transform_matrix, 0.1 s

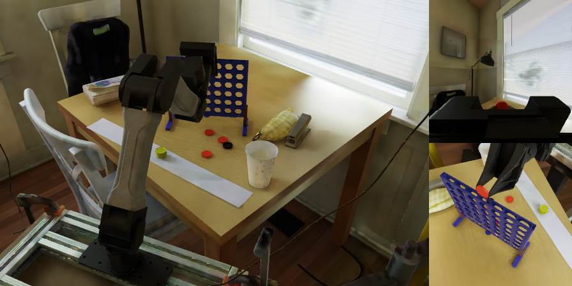R 607 61 263, 90 23 38, 24 -97 1, 27. Camera -405 -364 726, 75 30 -59, 37 -93 0
matrix: -0.366 0.244 0.898 0.607 -0.085 -0.970 0.229 0.061 0.927 0.008 0.376 0.263; gripper: 0.027

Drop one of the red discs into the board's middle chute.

matrix: -0.349 0.244 0.905 0.609 -0.087 -0.970 0.228 0.061 0.933 0.001 0.360 0.254; gripper: 0.012
